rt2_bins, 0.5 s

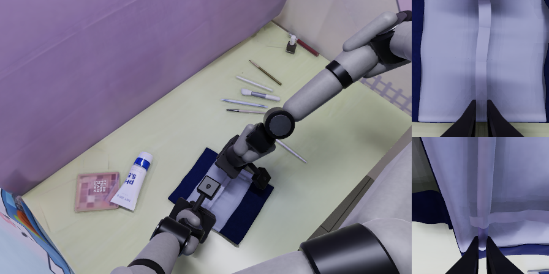R 364 -38 22, 41 8 -91, -16 99 1, 7. L 302 107 24, 9 -50 -86, -99 -17 0, 10. Camera 103 303 889, 35 -37 -86, -72 -69 0

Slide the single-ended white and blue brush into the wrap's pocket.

0 120 127 128 128 128 128 255 128 128 128 128 128 128 255
